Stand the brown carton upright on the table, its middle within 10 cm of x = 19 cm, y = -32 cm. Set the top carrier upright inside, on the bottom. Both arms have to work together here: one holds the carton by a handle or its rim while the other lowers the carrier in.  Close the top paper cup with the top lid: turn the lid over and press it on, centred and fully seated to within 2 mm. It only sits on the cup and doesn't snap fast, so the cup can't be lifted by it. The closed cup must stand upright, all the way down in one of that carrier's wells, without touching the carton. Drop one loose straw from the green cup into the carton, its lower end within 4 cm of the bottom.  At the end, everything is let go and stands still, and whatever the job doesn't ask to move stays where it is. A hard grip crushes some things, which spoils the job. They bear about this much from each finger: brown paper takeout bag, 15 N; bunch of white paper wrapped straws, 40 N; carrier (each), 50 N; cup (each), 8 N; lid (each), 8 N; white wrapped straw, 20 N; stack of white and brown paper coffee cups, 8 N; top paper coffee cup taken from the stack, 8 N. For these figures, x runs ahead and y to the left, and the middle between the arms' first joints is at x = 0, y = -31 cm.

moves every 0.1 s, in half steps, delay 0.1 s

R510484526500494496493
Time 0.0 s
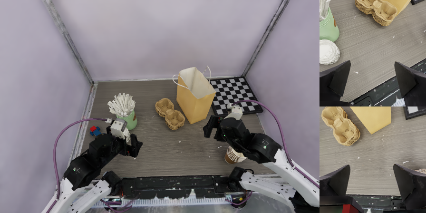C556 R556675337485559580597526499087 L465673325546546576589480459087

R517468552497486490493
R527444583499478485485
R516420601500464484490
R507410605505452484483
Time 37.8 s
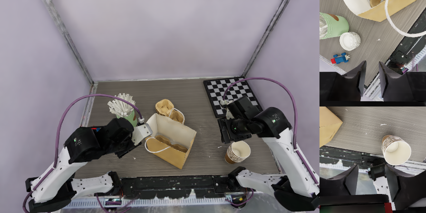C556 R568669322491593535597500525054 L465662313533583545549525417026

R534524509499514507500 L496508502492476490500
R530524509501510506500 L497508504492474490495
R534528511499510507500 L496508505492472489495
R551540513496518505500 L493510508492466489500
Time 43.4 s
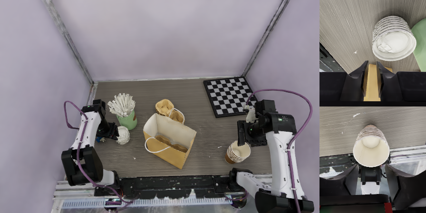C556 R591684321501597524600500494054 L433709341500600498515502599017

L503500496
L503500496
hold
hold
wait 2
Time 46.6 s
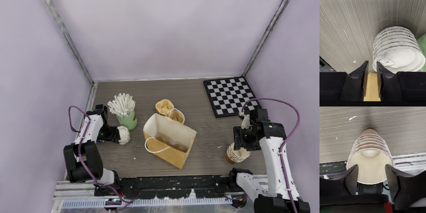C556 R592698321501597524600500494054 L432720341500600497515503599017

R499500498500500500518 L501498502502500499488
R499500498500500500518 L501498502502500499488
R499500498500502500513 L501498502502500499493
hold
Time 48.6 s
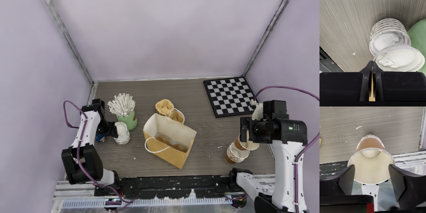C556 R591672323503590542600500494068 L432710342500600499515501599002

R446444502512484505500 L502488492
R431436511517480507500 L501488497
R453450510515490503500 L502490499
R457452512515494503500 L502494499
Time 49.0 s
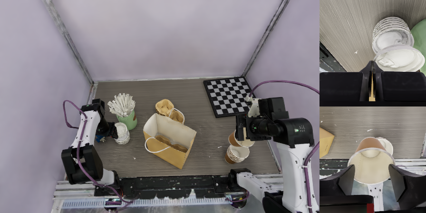C556 R582663323494587548600503507068 L432709341500600497515503599002

R454450516517494502500
R442436523523488504500
R457448521520494503500
R460448522521496505500
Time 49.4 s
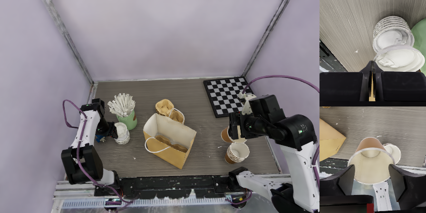C556 R573657324486583553598505517068 L432708341500600497515503599002

R455444522523494504500
R438430525529488507500
R453444523523492505500
R457446521523494505500
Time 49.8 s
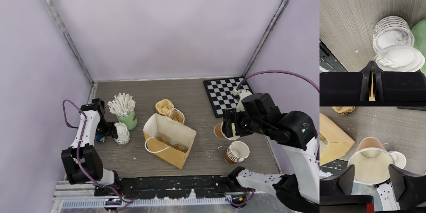C556 R564650326479579558596506527068 L432708341500600497515503599002

R451440520527490508500
R437428518530484509500
R430424513532480512500
R431422511531480515500
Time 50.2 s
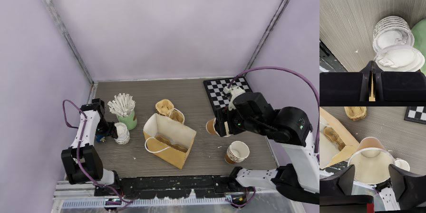C556 R557646326473575560594505535068 L432708341500600497515503599002

R439428509528482514500
R434426504527480515500
R428428501527476515500
R434436500523476513500
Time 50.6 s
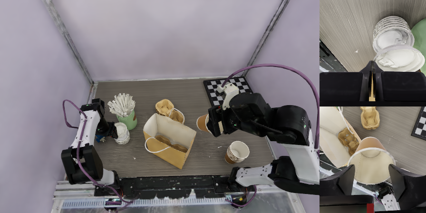C556 R545637325460567563587506549068 L432708341500600497515503599002

R428446494519470510500
R424450489517464507500
R438460491515470506500
R427474492509464500500
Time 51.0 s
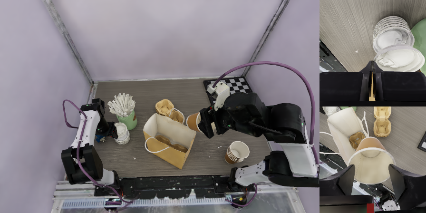C556 R535631323449562559578505562068 L432708341500600497515503599002

R424488494505458497500
R415496503502454495500
R421510509500456491500
R430510513501462493500
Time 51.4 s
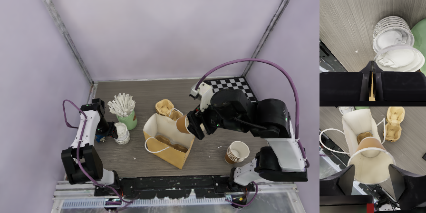C556 R524632322442565549567503574068 L432708341500600497515503599002

R445504512503468496500
R456494508503472501500
R465490510505476504500
R471490509505480504500
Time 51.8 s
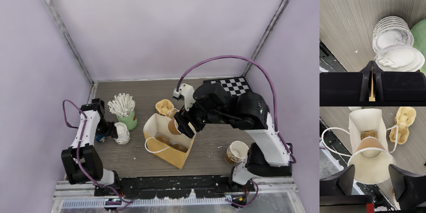C556 R517636324441570539557502582068 L432708341500600497515503599002

R474494507505484502500
R473494508505484502500
R472494511505486502500
R476494511504486500500
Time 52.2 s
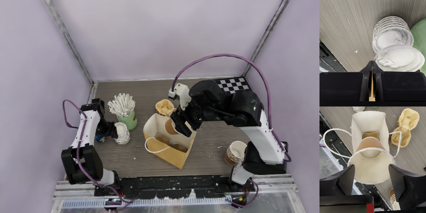C556 R514637325440571536553502585068 L432708341500600497515503599002

R482492510504488500500
R488492507504490503500
R495494503503494501500
R500492500504494503500
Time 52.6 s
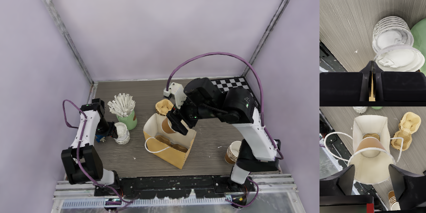C556 R511638326439572533549502587068 L432708341500600497515503599002

R500490500504496503500
R500490500504496503500
R498490501504496503500
R498490501505496504500
R498492501
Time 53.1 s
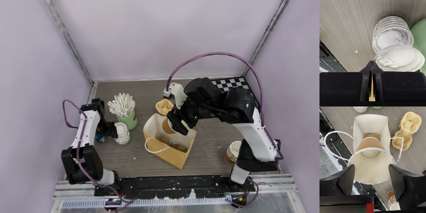C556 R511638326438572533548501588068 L432708341500600497515503599002

R498496501
R498494501
R499490503
R498492501
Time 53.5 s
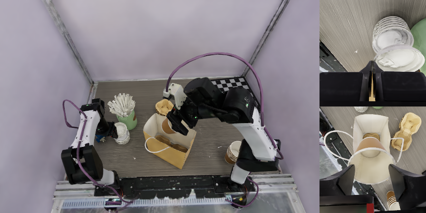C556 R511638326439572532547501588068 L432708341500600497515503599002

R500492500
R500496500
hold
hold
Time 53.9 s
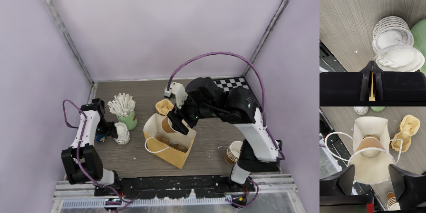C556 R511637326437570533547501588068 L432708341500600497515503599002

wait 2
R502532499492502486500
R503564496487504475500
R504562495487504475500
R507582496483504468500
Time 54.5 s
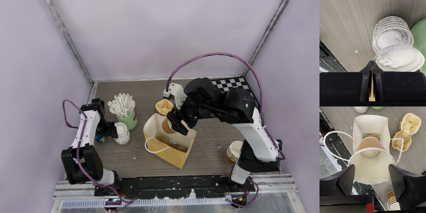C556 R511638326438572532547501588068 L432708341500600497515503599002

R510578497483506468500
R510580497483506468500
R509586495482506467500
R510594497480506463500
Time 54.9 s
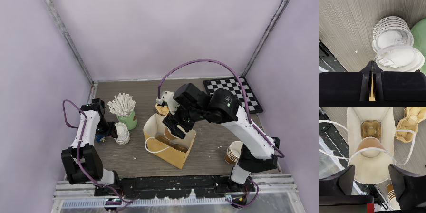C556 R511650326449582526547501588068 L432708341500600497515503599002

R508594498480506463500
R506598499481506465500
R505604497482504467500
R505600497484504470500
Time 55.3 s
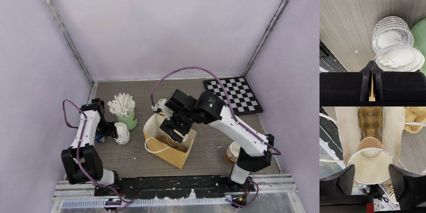C556 R512661325462590520548501588068 L432708341500600497515503599002

R502598499488504479500
R500592500493504488500
R502594499498502492500
R504584495501502497500
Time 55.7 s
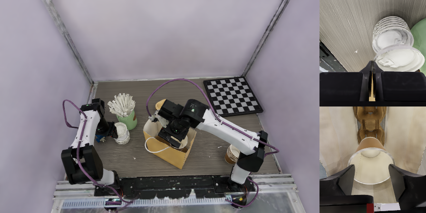C556 R513678325476596512548501588068 L432708341500600497515503599002

R503574496504502503500
R504566498505504502500
R504570498504504498500
R505574497503504494500
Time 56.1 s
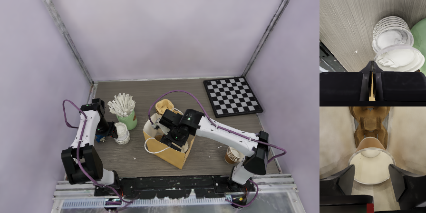C556 R515694323479597511549501587068 L432708341500600497515503599002

R505554497503504494500
R507546496504504495500
R506540494
R508532493
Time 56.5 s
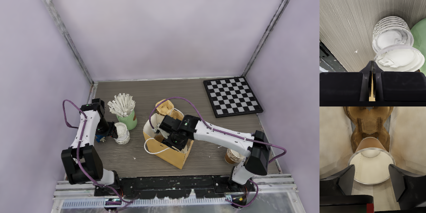C556 R516703323480597511549500587068 L432708341500600497515503599002

R511530492
R510524492
R512524493
R514522492
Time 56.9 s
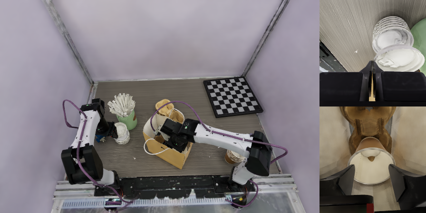C556 R517709323480597512550500587068 L432708341500600497515503599002

R512520493
R513516491
R514514492
R514514492501502493500
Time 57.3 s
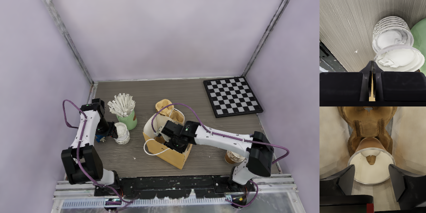C556 R517711323479597513550500587068 L432708341500600497515503599002

R511516494501500493500
R508518493500500491500
R507520496500500491500
R505524497500500491500
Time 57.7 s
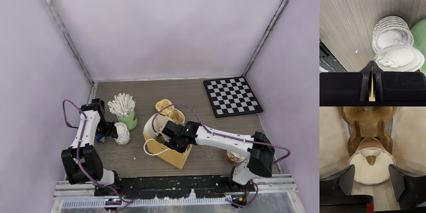C556 R517711323478597513550500587068 L432708341500600497515503599002

R505526497500500491500
R506526494499500489500
R511526494499500489500
R512526493498500488500
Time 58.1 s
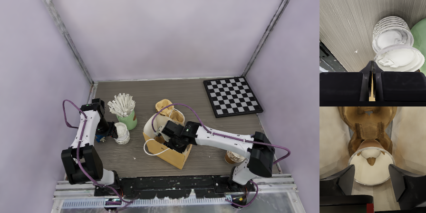C556 R516711323476596514550500587068 L432708341500600497515503599002

R514526492498500488500
R516526491497500486500
R516526491497500486500
R516524491495502487500
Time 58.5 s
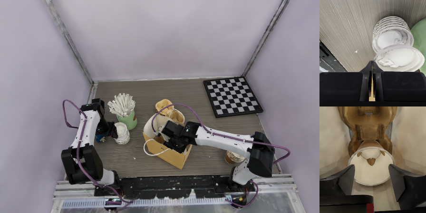C556 R515711323476596515550499587068 L432708341500600497515503599002

R518524490495502487500
R519524489495502487500
R519524489495502487500
R519524489493502488500
R519524489493502488500
R519524489493502488500
R519524489493502488500
R519524489493502488476
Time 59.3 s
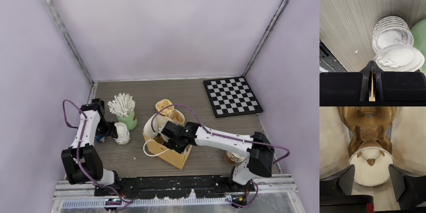C556 R515711323476596516550499587068 L432708341500600497515503599002

R519524489493502488476
R515520490494500489482
R503496494
R496480497
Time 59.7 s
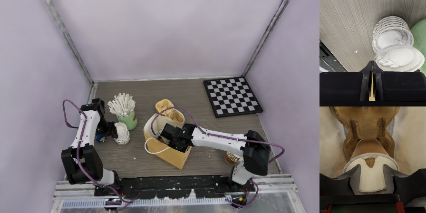C556 R518717322483598513550497587045 L432708341500600497515503599002

R496480500
R496480500
R494480501501500506500
R493480504501500506500
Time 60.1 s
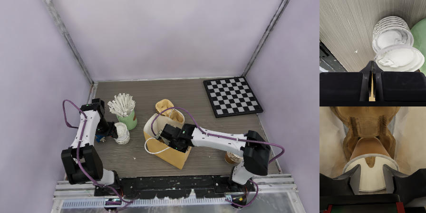C556 R519717322484598512550497587045 L432708341500600497515503599002

R491484505
R493490504
R496498502
hold
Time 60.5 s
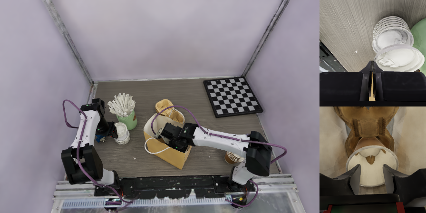C556 R518714322482597513550498587045 L432708341500600497515503599002

hold
R495476503 L511480471512504498500
R489450504499498503500 L524460444523510496500
R485426506500498504492 L536436412537516496500
R486420503497496504492 L545418398545520494500
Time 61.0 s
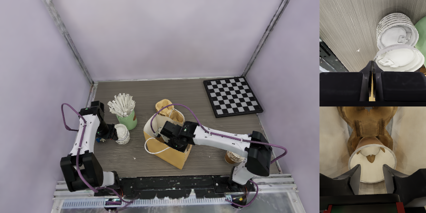C556 R516709323479597514550498587044 L433705336500600504516496599002

R497416499496496497493 L552418392543524490500
R503410496495496496500 L556424390537526489500
R507402496495498491500 L560426401534528486500
R511402496493498488500 L561422412531530485500
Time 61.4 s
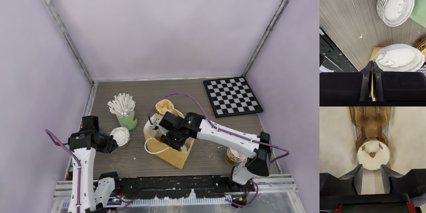C556 R512692324472595515549500587037 L440691321503594533523467592002

R513400495494498489500 L562408434532532480500
R517400493496498493500 L561392453538532477500
R522400490505498504500 L563386470538532474500
R520400491510498515500 L566384482539532472500
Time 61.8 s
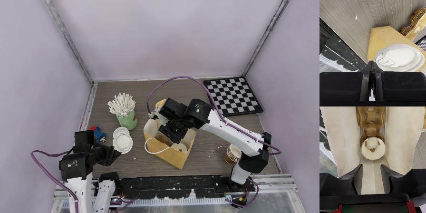C556 R510670325467593518549501587037 L448678310516586548531450581002

R518410483513494525500 L568384495538534470500
R510408476516492533500 L567382502540534469500
R506408460518484541500 L566386507539536467500
R495406450516480546500 L567388514539538467500
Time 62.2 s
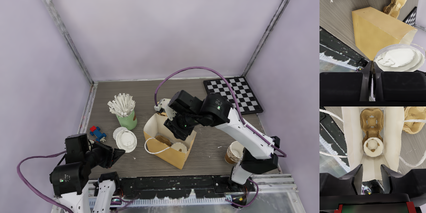C556 R513656322455587523548502588037 L456663308532574559532433566002

R485412447515476549509 L564392525540538465500
R475420450515474549509 L562392530540540465500
R467428452514474547521 L561396533539540463500
R461428453517474548515 L559396534540542465500
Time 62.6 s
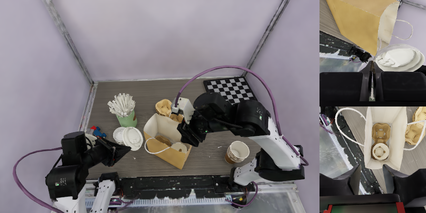C556 R517642314436573523540506591045 L464654308550562561532422553002

R456422453516474550525 L560400531542544464500
R458418452517474552515 L558404532540544465500
R459412454518476554521 L557414530537544464500
R458410452518476554511 L556416527537544464500
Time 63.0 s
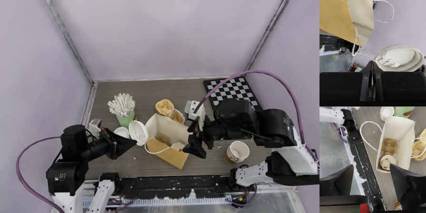C556 R517630303418554518525508596075 L473642310571542557526410534002

R457432471513482541508 L542432523530532472500
R457432471513484541500 L543434515535530472500
R456430469514484542500 L544434510537532471500
R455448472514486534500 L539446508532526476500
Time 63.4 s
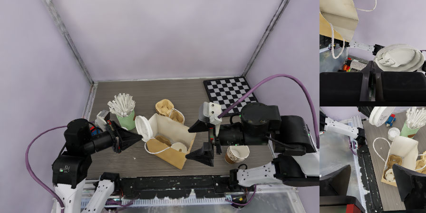C556 R516620296407535511514507599084 L479636312583527548518404521002

R463440474513486536500 L538440499537526473500
R465434478514490538500 L542434493543526470500
R465452485511492528500 L550438484547530465500
R464466492509496520500 L553438480551530463500
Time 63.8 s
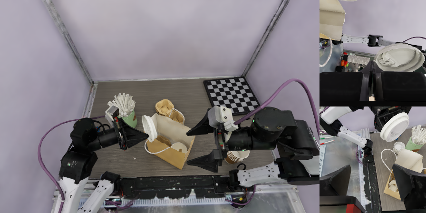C556 R516614291403523505506505600084 L484633312590515540511401511002

R464480506507502512500 L552438478553524460500
R464490508507502508500 L550438475557518458500
R465494508506502506500 L549438469557516455500
R465496508506502506500 L546440468556512453500
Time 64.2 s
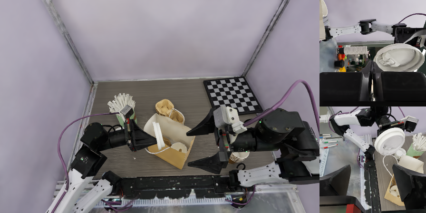C556 R515610289401516502503504600084 L494632307597498522499400496002

R470496507505502504500 L529442482545504462500
R478496505 L526446488541502462500
R488492502 L524452494538500465500
R496494500 L528464489537502468500
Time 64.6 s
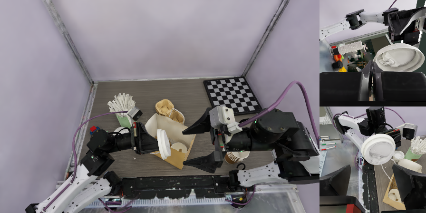C556 R512610290401514503504501600084 L500628300597479510481404479002

L526470488533502473500
R507496501 L518468490530500475500
R507498501 L512468493528498476500
R506498499 L511470492526500477500
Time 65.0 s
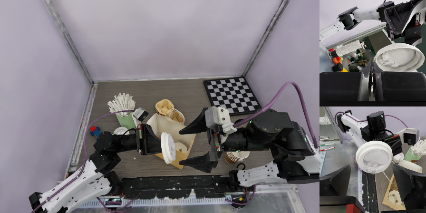C556 R510610290401514504504501600084 L505627298596471503473408471002

R506500499 L511474492524500478500
R504500500 L514478492522500479500
L512478493522500481500
L507478496518498483500
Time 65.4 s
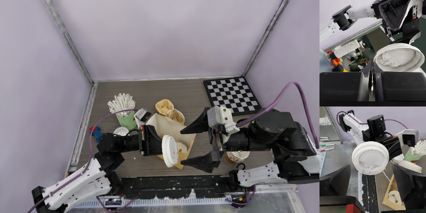C556 R511609290401513504504501600084 L507626296594465498467412466002

R500504500 L500478500515496485500
L498480501513494486500
L498482501512496489500
R500504500 L499484503510496490500
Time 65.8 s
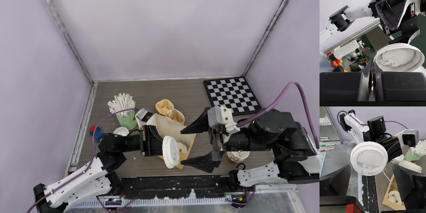C556 R511609290401513504504501600084 L507625296593463497464414464002

R500504500 L499486503509496491500
R500504500 L499490503506496494500
R500504500 L501494502
R499504498
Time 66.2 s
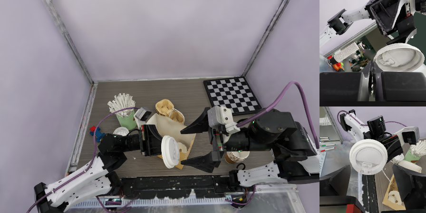C556 R511609290401513504504501600084 L507624296591459497462417460002

R499504498
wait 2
R494506494
R488508486
R480510488
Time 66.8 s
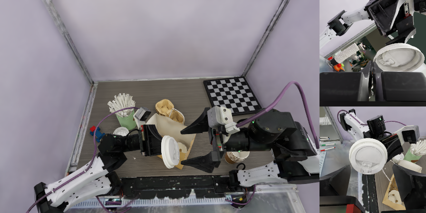C556 R511610290401514503503501600084 L507623296591459497461418459002

R476510493
R472506504
R472502506
R472498504499502507500
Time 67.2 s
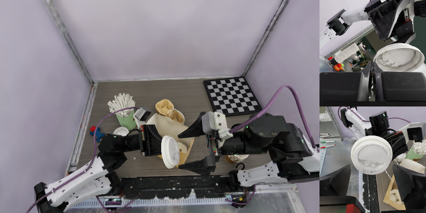C556 R509612288401517502502500600084 L507623296591459497461418459002

R472496504499502507500
R474492503499502507500
R480488502500502509500
R485488501499502507500
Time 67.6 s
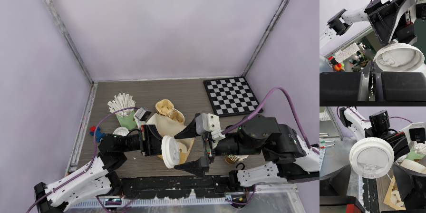C556 R506614289402517502502500600084 L507624296591459497462417459002

R489488501499502507500
R492486502499502507500 L497496499
R492486502499502507500 L497496499
R492486502499502507500 L497496499
